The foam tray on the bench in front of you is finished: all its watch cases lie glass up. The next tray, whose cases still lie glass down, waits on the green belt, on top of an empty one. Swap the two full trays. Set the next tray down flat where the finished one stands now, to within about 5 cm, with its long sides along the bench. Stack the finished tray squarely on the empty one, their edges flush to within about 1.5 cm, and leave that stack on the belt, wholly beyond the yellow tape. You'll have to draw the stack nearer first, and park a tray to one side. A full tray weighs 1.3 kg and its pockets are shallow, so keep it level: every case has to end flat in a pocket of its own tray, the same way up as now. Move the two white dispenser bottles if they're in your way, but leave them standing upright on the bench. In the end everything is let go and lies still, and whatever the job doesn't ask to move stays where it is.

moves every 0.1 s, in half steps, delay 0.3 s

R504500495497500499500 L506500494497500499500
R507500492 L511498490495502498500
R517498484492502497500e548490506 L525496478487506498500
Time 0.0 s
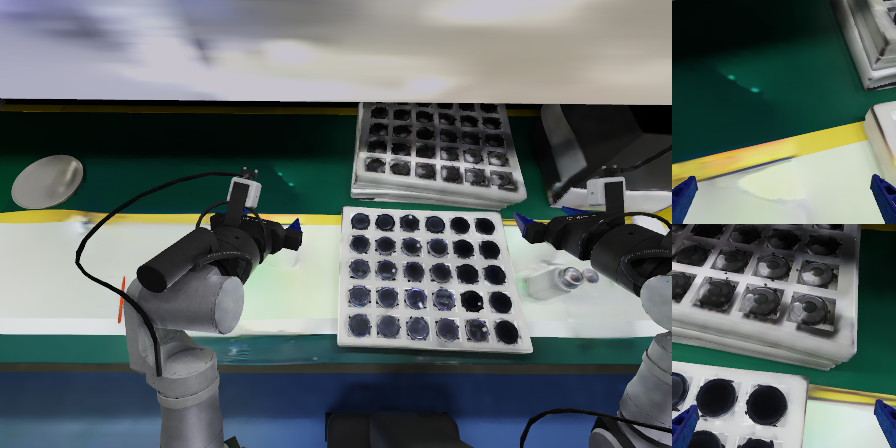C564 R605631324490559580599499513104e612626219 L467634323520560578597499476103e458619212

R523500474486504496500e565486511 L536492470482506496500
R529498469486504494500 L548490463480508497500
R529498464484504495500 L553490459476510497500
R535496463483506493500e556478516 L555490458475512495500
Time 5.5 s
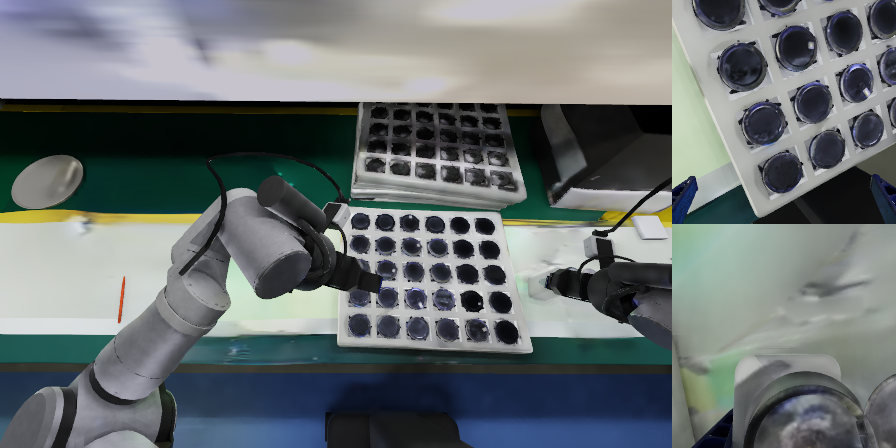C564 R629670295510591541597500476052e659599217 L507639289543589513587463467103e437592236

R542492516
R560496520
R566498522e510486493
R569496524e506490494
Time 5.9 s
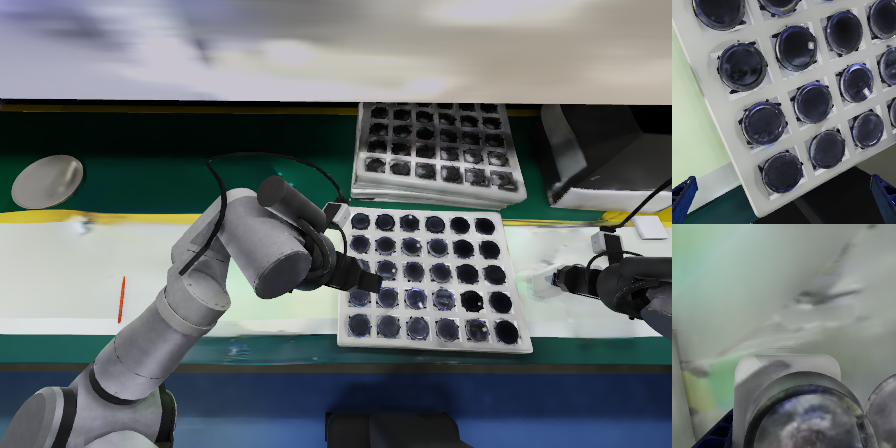C564 R632667297509591541597501477052e660597217 L507639289543589513587463467103e437592236

R569498523
R569498523
R571496523 Le496492502
R569496524 Le496490502
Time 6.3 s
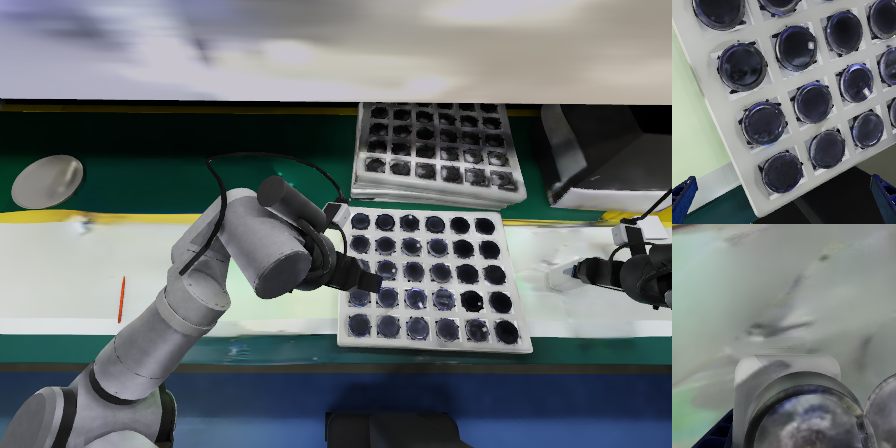C564 R643667301509591541597501477052e662594216 L507639289543589513587463467103e437592236

R570494526
R569496527
R570496526
R569494527
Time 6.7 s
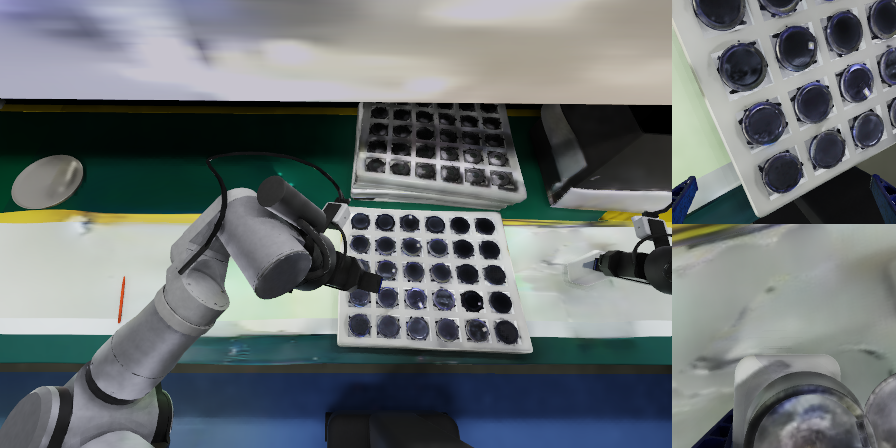C564 R658667305509591541597500477052e664591217 L507639289543589513587463467103e437591236

R570494526
R568494525
R568496525
R557500522
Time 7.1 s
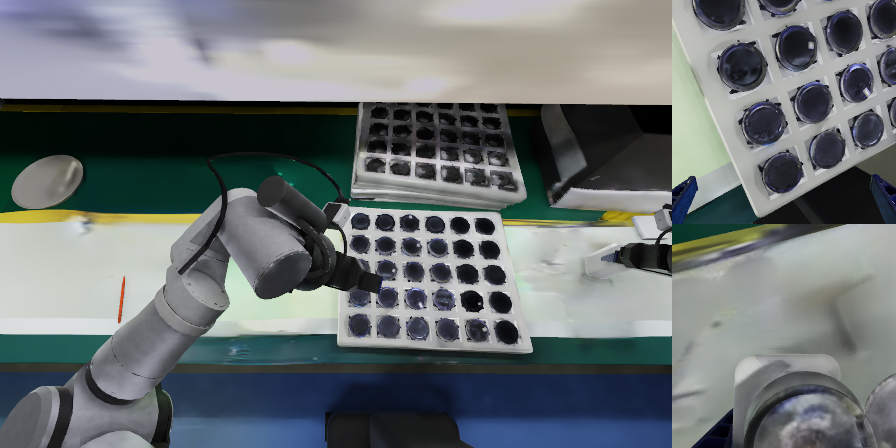C564 R671667310509591540597500477052e665589221 L507639289543589513587463467103e437591236

R545506517
R523512510
R512512505
R502508504
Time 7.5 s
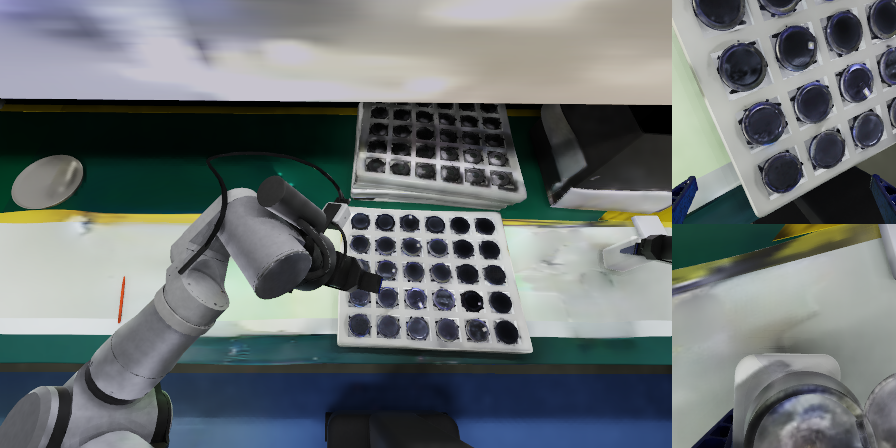C564 R683667314510591541597500477052e664588226 L507639289543589513587463467103e437591236

R500506504
R500502504502500499518
R499500503500500500518
R498500501500500500513
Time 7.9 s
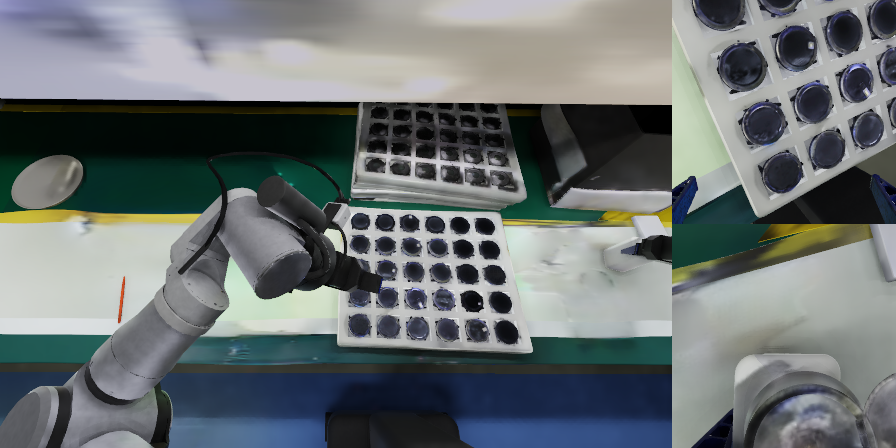C564 R686670315510591541597500476052e663589228 L507639289543589513587463467103e437591236

hold
hold
hold
hold
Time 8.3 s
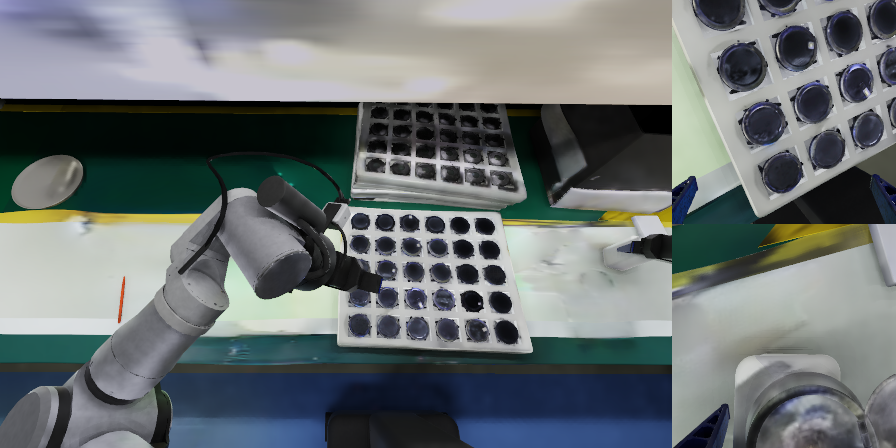C564 R686670315510591541597500476068e663589228 L507639289543589513587463467103e437591236

R499488494500500500525
R498476488500500500525
R499452480500500500523e515484472
R496438475500500500511e517478464
R496432475502498499506
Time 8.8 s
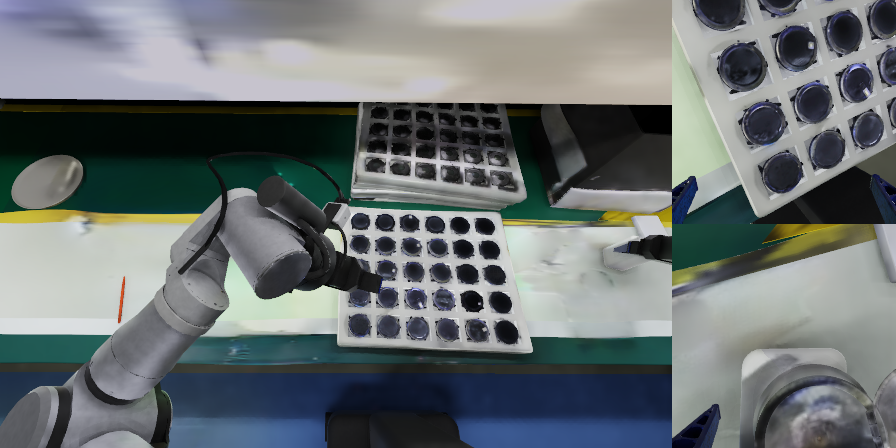C564 R685670315510591541597500476079e663589228 L507639289543589513587463467103e437591236

R496438475
R496450480
R498460483
R498466488
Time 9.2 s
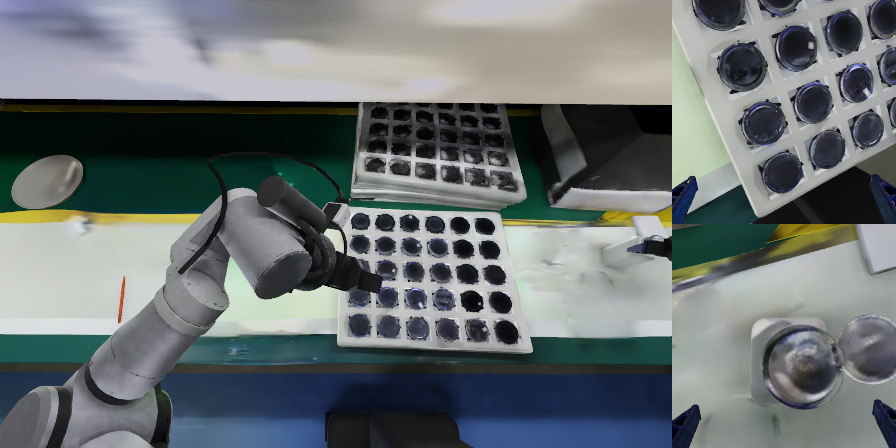C564 R684657309510591541597500477102e667584220 L507639289543589513587463467103e437591236

R499472489
R500476491
R502484495
R501486497
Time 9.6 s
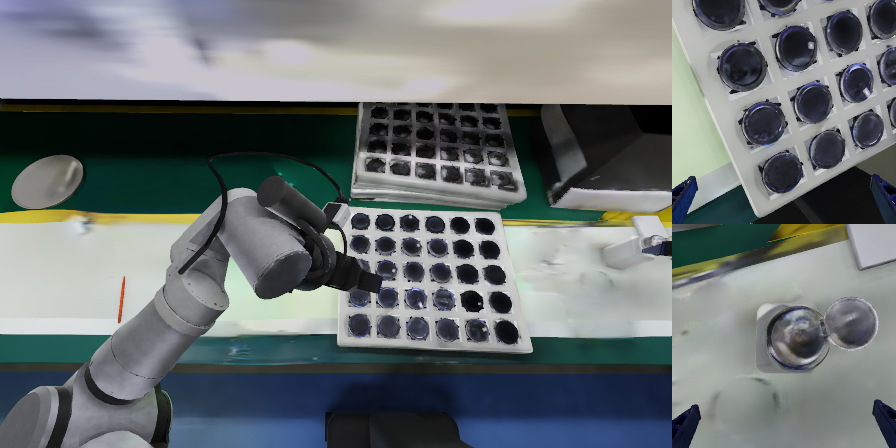C564 R684650306510591541597500477102e669579216 L507639289543589513587463467103e437591236

R500486496
R500484496
R500486496
R500486496
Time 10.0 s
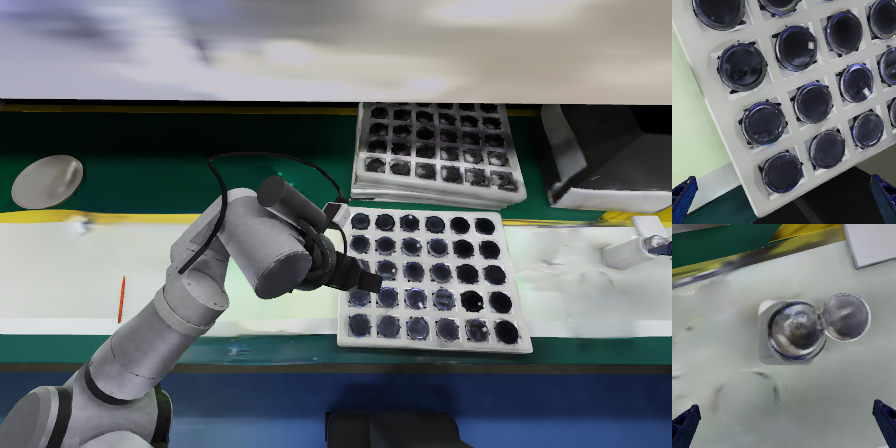C564 R683647305510591541597500477102e670577215 L507639289543589513587463467103e437591236

R501490497
R502494499
hold
hold
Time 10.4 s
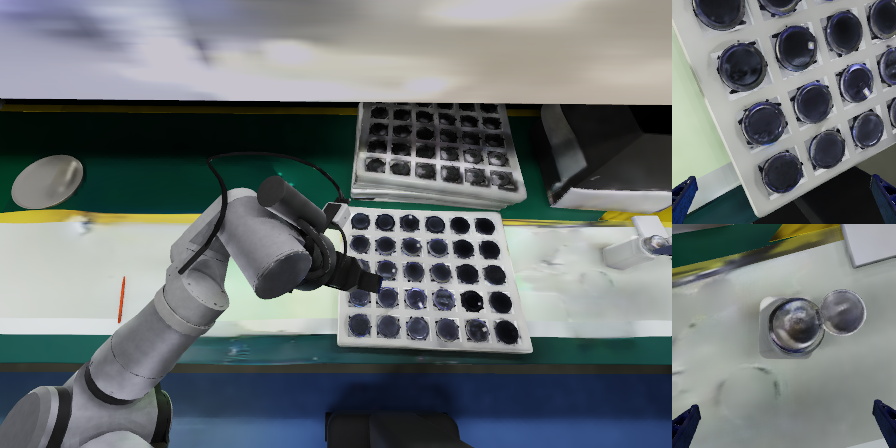C564 R683645304510591541597500477102e670576214 L507639289543589513587463467103e437591236

R500496500
hold
hold
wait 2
R493500499
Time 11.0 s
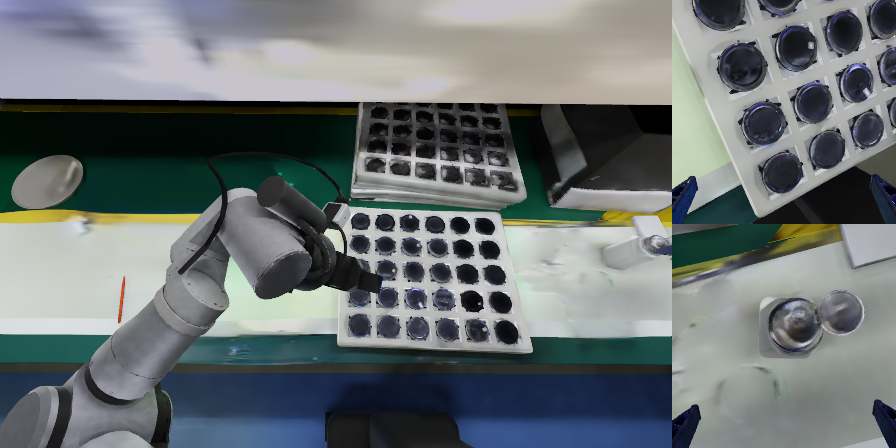C564 R683644303510590541597500477102e670576213 L507639289543589513587463467103e437591236

R487500498498498501500
R471498493497494504500
R457496491497492506500
R443496490497490506500 L502500499
R436496486497488508500
R433496485497486508500 L502500499
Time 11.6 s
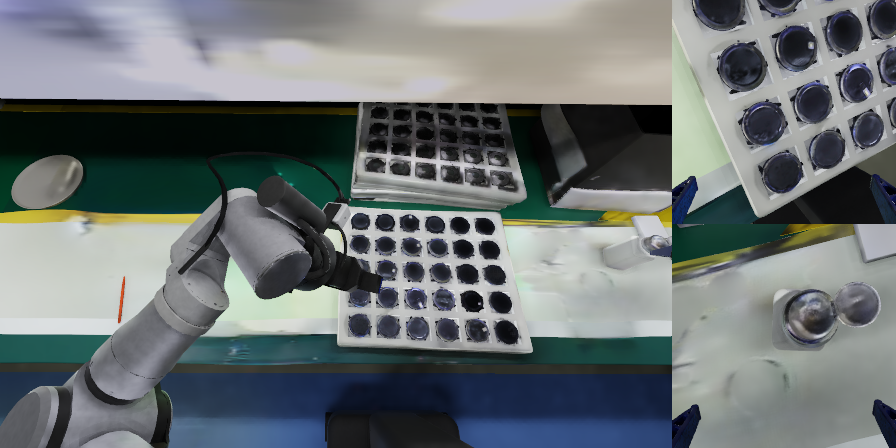C564 R679644302507591540598502479102e670576213 L507639289543589513587463467103e437591236

R433496485497486508500 L504500500
R431498485496488509500 L504500500
R432498486496488509500
R432500486496486509500e495518503 L504502498
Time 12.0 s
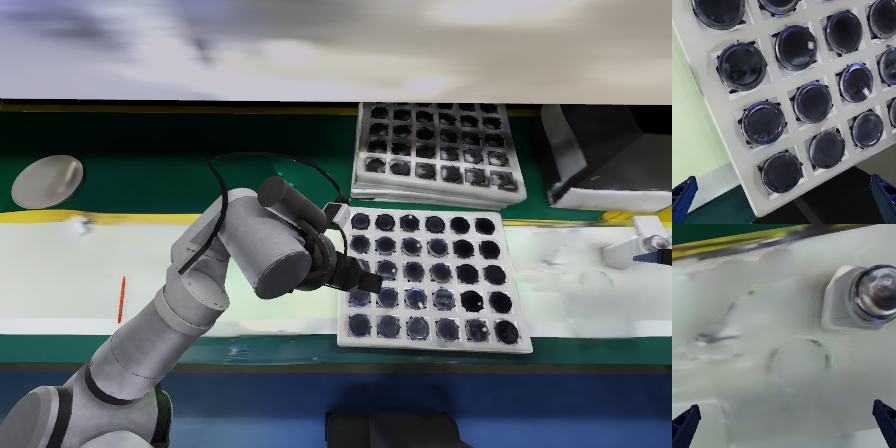C564 R666643300498592538599507488102e670576212 L508639289543589513587463467103e437591236

R432502486496486509500e493522504 L504504498
R432504486496488509500 L504508498
R432506486497488508500 L503512501
R429512486498486510500 L502516499
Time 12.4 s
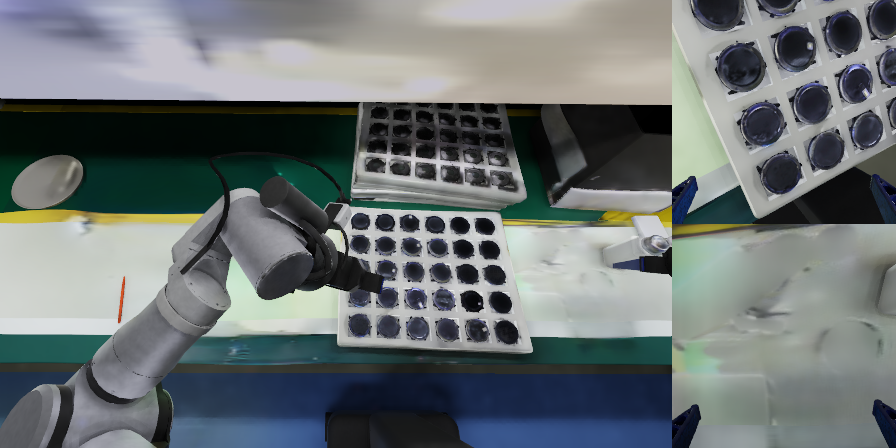C564 R652642296489593535599513496102e670577212 L508640289543589513587463467103e437591236

R429514486497486511500 L502520499
R432518486496486509500 L502522499
R433520488496488509500 L502524499
R433522485496488509500 L502528499
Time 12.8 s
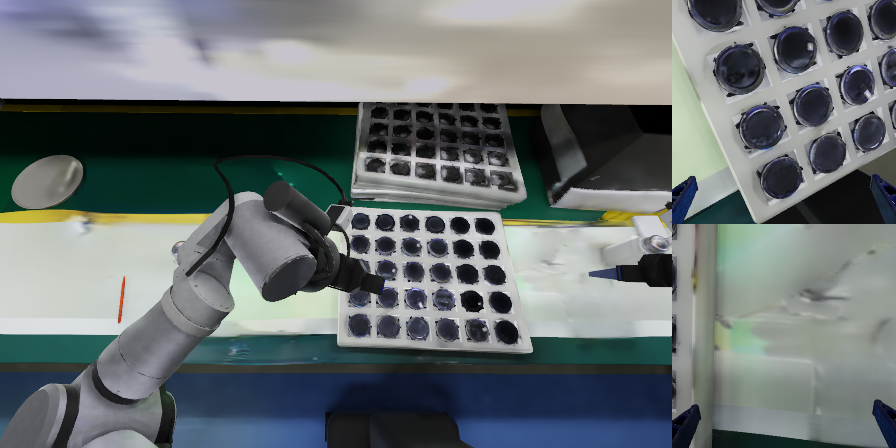C564 R638644293480593531598519505102e669580213 L509642289543589513587463466103e437592236

R434524487497488508500 L501530497
R436528486497488508500e481538512 L501532497
R436530486496488509500e480540513 L501534497
R437530488496488509500 L501538497
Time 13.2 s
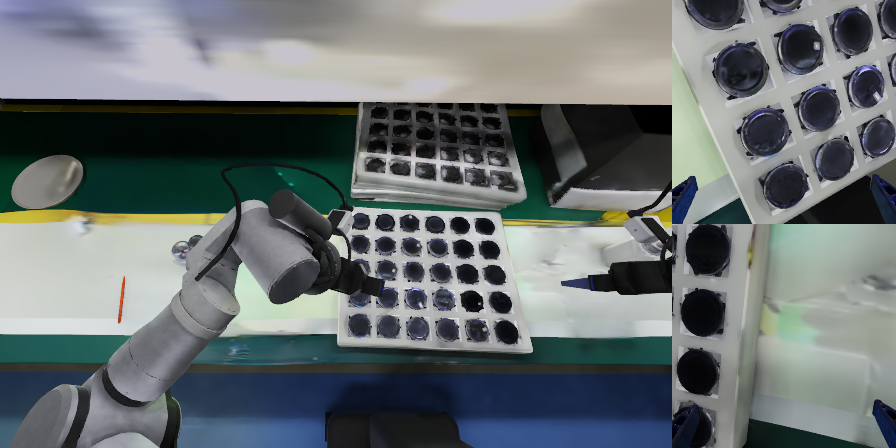C564 R625648290472592526596525513102e667585216 L509646289543589513587463466103e438594235

R445528491497488508500 L499536498
R465520494498492505500 L499522498
R473518496499494503500 L500520500
R471518497499494503500 L500522500
